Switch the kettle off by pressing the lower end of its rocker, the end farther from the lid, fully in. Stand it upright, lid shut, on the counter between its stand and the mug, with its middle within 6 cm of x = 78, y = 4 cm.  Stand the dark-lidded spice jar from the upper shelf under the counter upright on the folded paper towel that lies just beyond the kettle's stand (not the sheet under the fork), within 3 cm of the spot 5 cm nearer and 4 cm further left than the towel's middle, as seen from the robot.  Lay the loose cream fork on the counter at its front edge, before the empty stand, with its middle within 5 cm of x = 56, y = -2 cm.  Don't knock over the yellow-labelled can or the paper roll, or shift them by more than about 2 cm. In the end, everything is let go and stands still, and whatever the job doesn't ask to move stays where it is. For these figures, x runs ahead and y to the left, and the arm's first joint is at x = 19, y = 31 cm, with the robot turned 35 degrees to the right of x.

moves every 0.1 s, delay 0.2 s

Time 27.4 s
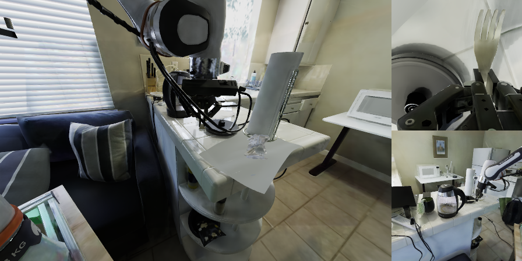C525 R507545358499598521400500496010e431429270

R491515503500494500490
R495516502
R498516502
R499515503
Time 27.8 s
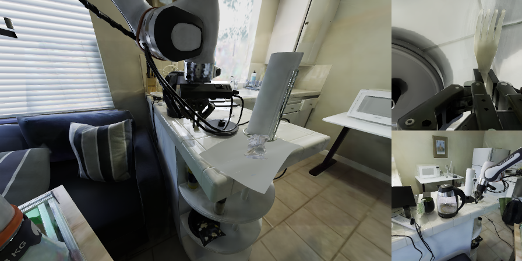C525 R502548359496598521401499485010e431429271

R500514503
R500513503
R500513503
R500510503
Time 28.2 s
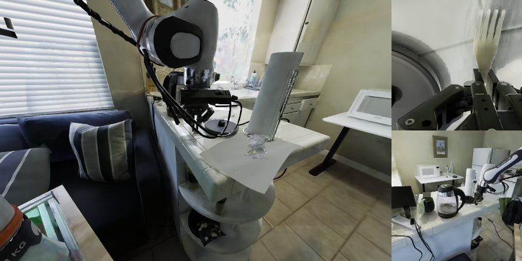C525 R502551359496598520401499484010e432429273

R499507502
R500504502
R499503502
R500503502
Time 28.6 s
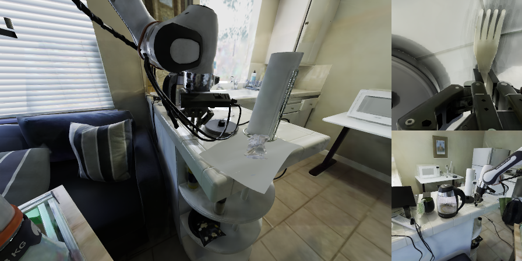C525 R502553359496598520401499484010e432429274

R500503502
R499503502
R499502502
R499501501
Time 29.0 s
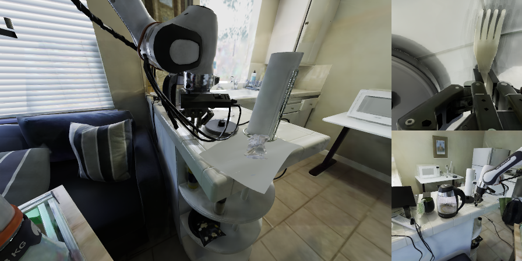C525 R502554360496598521401500484010e432429274

hold
hold
hold
hold
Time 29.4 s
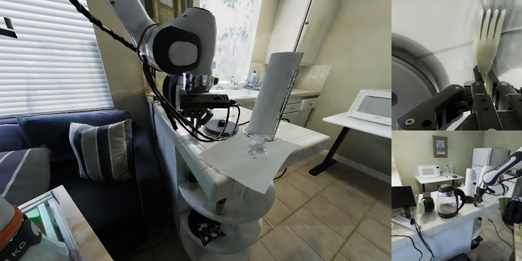C525 R501554360497598521401500484010e432429275

R501500499499500500518
R501499500499500500518
R501499499499500500518
R501499499499500500509
R495482499499498499500
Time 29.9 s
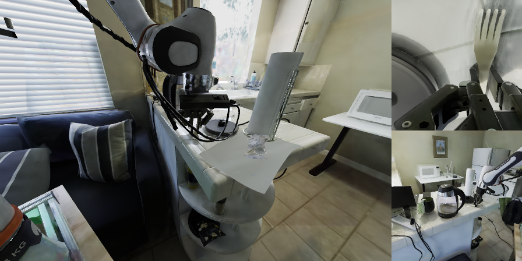C525 R501554360497598521401500483023e432429275

R489465498498496498500
R477459493496491494500
R466457488494488491500
R466466485494489491500
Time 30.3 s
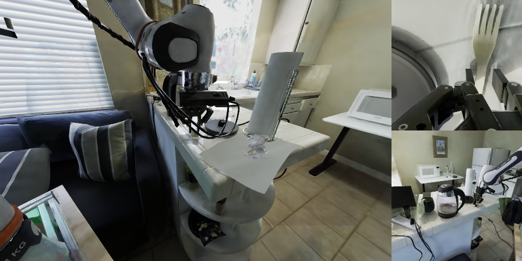C525 R500550361498598519402502479028e430429271

R460480480493488489500
R459491476491487487500
R458501475489486485500
R458506476488486483500
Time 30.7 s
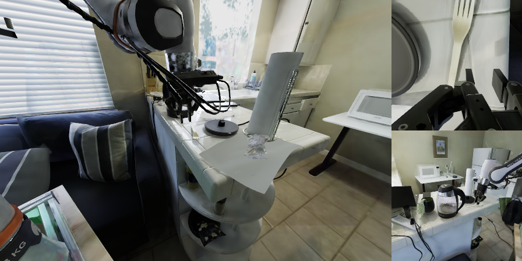C525 R491543360505599514406510467028e424428263

R461510478487487482531
R465512479486487481531
R470515481486489480528
R475516483486490480519
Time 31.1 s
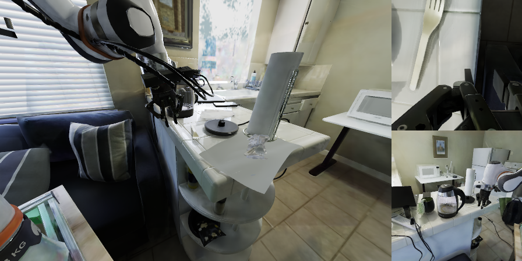C525 R478546356520598504416519450034e418429258

R480518485486490479511
R484520487485491479500
R489525489485490479500
R493529492486490480500
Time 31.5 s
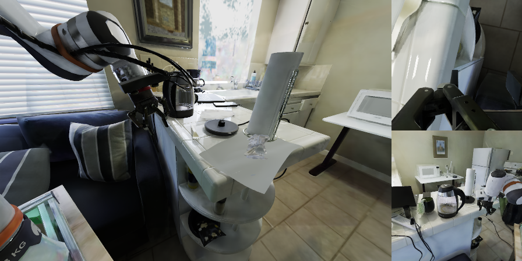C525 R469551352539592494428527436058e413429260

R500534491486489481500
R506538490486488482500
R513541488486487484500
R518543487486486486500
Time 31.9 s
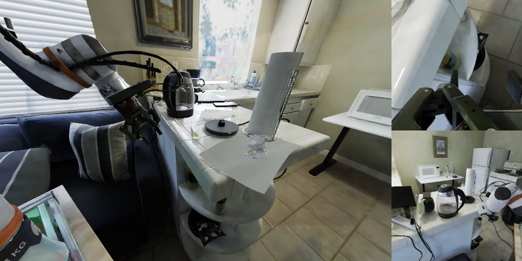C525 R465561349560579488446530421058e414429270

R517533490489490490500
R520532489490490492500
R524531489490489492500
R525528491492489492500
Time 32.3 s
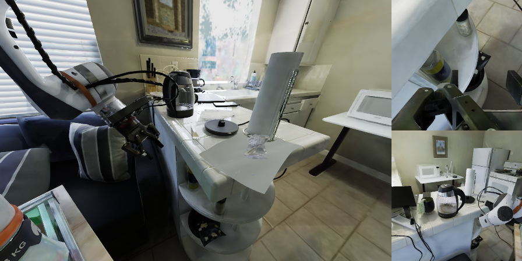C525 R468572345570571488459524412058e421430282

R528531489492489493500
R531533487492489493500
R534535485491489493500
R537536485492489493500
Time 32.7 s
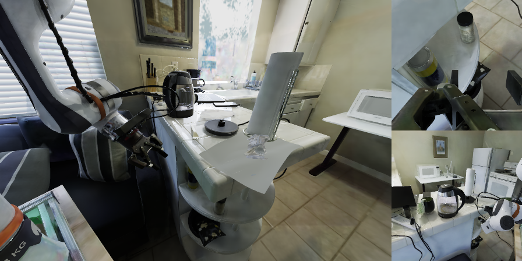C525 R475581341576564491475517405058e429433293

R538536486493488493500
R540536489495488493500
R532528494497492494500
R533528495498492494500
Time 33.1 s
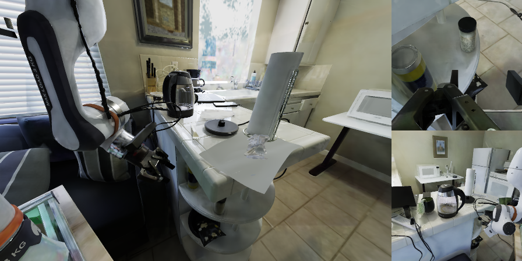C525 R483590336580560496487510401058e438438302

R535528497498491493500
R540530496499489492500
R533525496499492494500
R534528495499492494500
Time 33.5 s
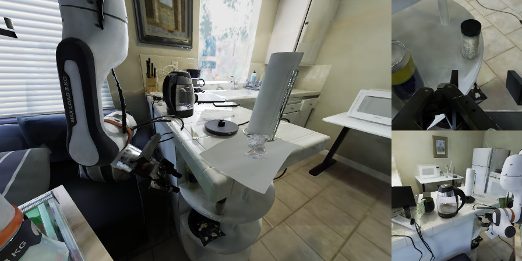C525 R491598333583555502498506400058e446445310

R536529497500491493500
R538530497500490492500
R533527496501492493500
R528526496501493494500
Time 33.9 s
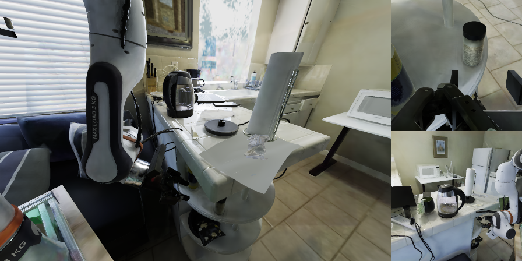C525 R499605331586551508508503400058e454453316

R525522498501494494500
R523518500501494494500
R521515500501495495500
R519512501501495495500
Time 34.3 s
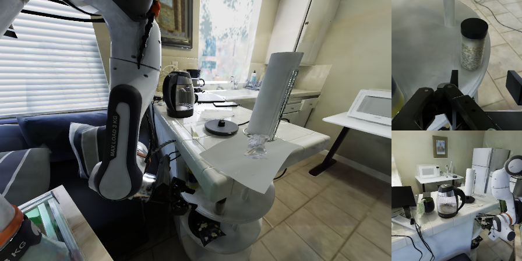C525 R506613328587547514515501401058e461463321

R517509502501496496500
R516507502502496496500
R515505503502496496500
R515504502502496496500
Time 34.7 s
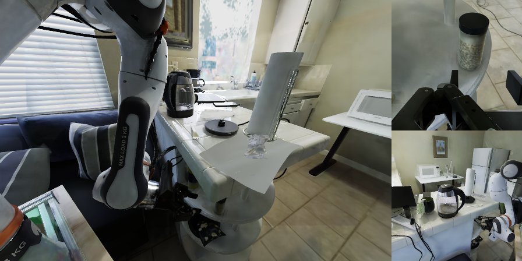C525 R509617327588545516519499402058e463468324

R514504502502496496500
R512502503502497496500
R510500504503497497500
R509498505503498497500
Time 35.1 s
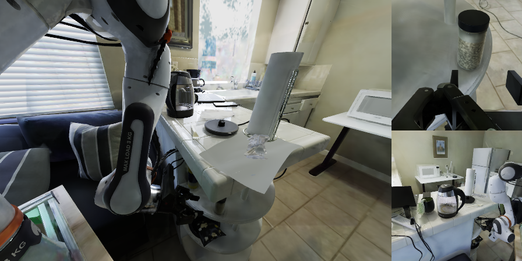C525 R511619327588544517520498402058e464471325

R509496505503498497500
R509495505503498497500
R509495505503498498500
R507496504502498498500
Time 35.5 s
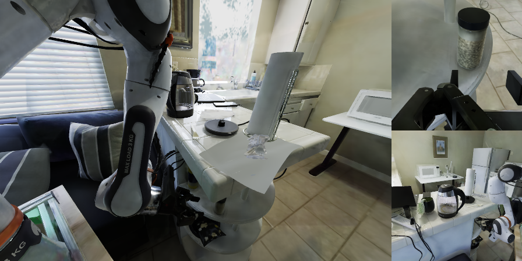C525 R511620327588543518521498402058e465472325

R504497503
R501499502
hold
hold
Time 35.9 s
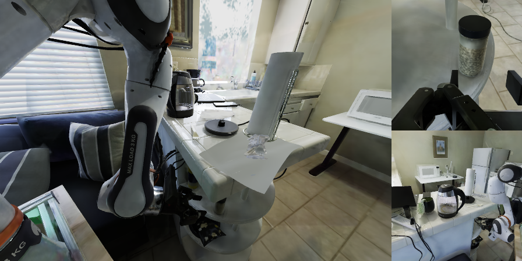C525 R513619328589542520522500402058e465472326

hold
hold
hold
hold
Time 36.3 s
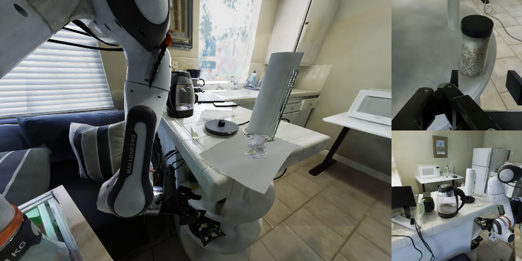C525 R513619328589541521523500403058e464473326

hold
R515501504
R528502508
R528503507
R530507506
R527509505498501502500
R525511504498501503500
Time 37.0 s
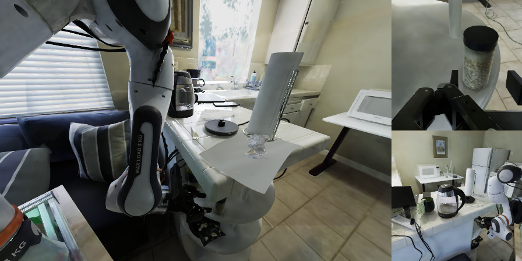C525 R520618331589539522523501403058e465473326

R519510502498501503500
R516510501497501502500e504505500
R514509501497501502500e502505501
R512508502497501502500
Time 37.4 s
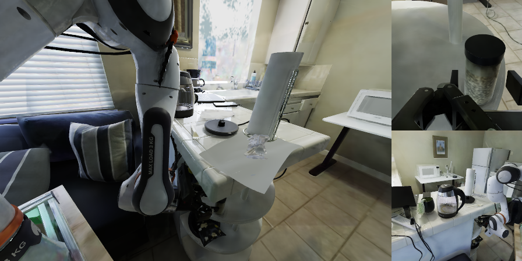C525 R526620332589540522523502403058e467474325

R510508504497500502500
R509507504497499502500
R508507504497499502500
R509507503497499502500
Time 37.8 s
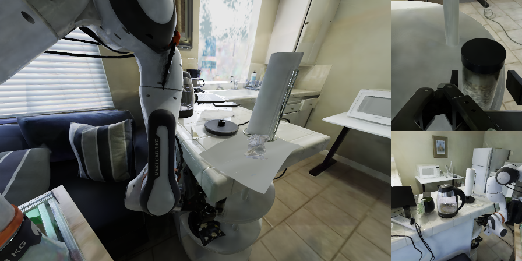C525 R530621332589540521522502402058e468476325

R507506503497500502500e496503505
R505505502497500502500e496502505
R502504502
R499503502
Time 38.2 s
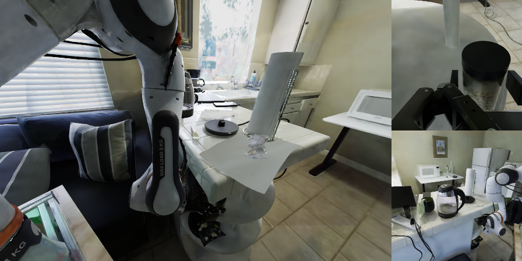C525 R533622333589540521522501402058e468476325

R498503501
R499503501
R500502500
R500501500
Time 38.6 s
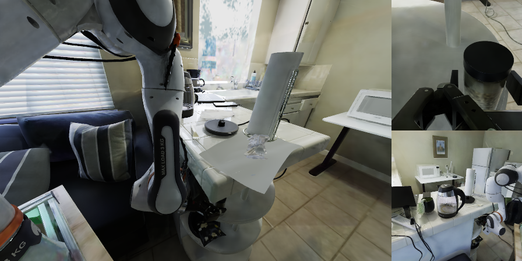C525 R533623333589541521523501403058e467477326

hold
hold
hold
hold
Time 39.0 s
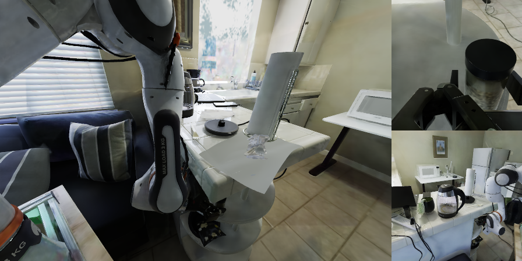C525 R533623333588542521523500403058e467477326

hold
hold
hold
R500499500500500500460
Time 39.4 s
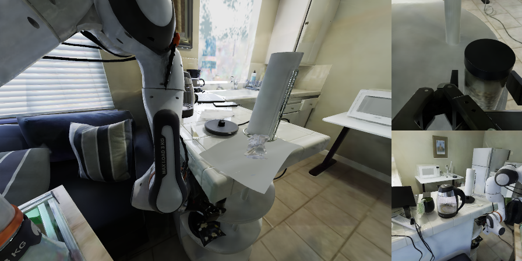C525 R533623333589542520522500403058e467477326

R500499500500500500460
R500499501500500500460
R500499501500500500460
R500499501501500500460
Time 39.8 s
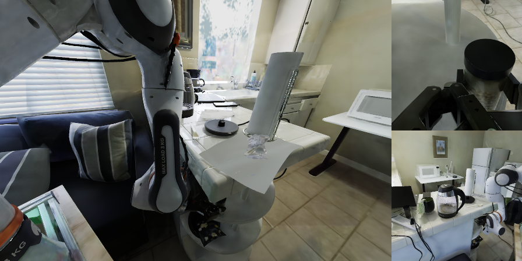C525 R533623333589542520522499403043e467477327

R500499501501500500460
R485490505500499498460
R469480509499498497490
R456480513498497495490
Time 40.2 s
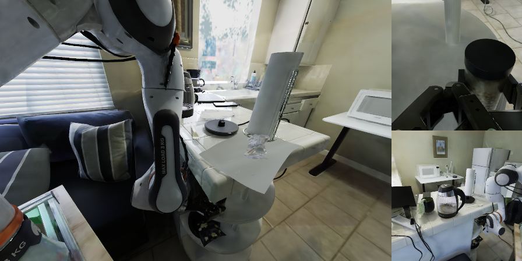C525 R533623333589542520522499402043e465476327

R448480515497495493490e468489515
R447481515497494492490
R461484509498495493490
R463486507498496494490
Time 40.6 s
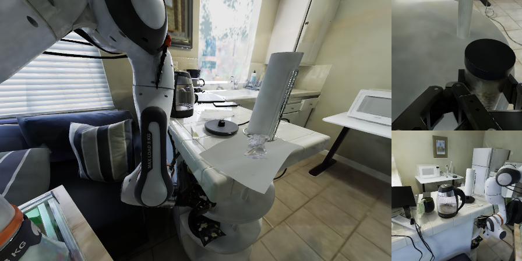C525 R520621338589540521525496403043e460476331

R464488505497496494490
R460490506496495493490
R467491505497496494490
R464491506497495494490
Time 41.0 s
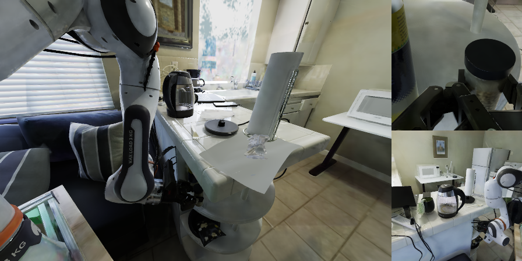C525 R508620341590537523528492404043e453476334

R462491506497495495490
R458490507496494495490
R467490505497495495490
R467487508498495497490
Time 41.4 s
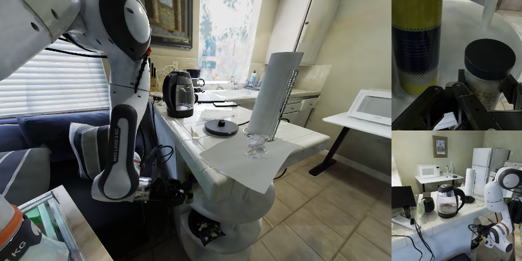C525 R498619343590536525531488406043e448476337

R466483511498495499490
R463479515498494500490
R472478512499495500490
R468467521500493503490
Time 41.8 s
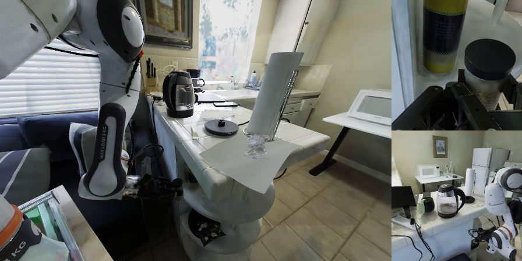C525 R485619347588537528536485408043e442475338

R464458529501492507490
R461447537502490510490
R462436542503489512490
R469426540503487512490
